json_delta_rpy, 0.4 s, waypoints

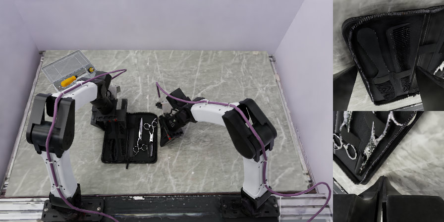R 248 -2 18, -7 59 -81, 44 -71 -55, 0. L 319 192 24, 6 -24 -97, -6 -97 23, 88. Camera -167 25 960, 51 -4 -86, -2 -100 4

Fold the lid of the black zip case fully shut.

{"right": {"position": {"x": 4.7, "y": -1.0, "z": -2.5}, "rotation": {"roll": 0.9, "pitch": 0.8, "yaw": 0.8}}, "left": {"position": {"x": 1.5, "y": -10.5, "z": -3.1}, "rotation": {"roll": -2.5, "pitch": -0.5, "yaw": -1.0}}}
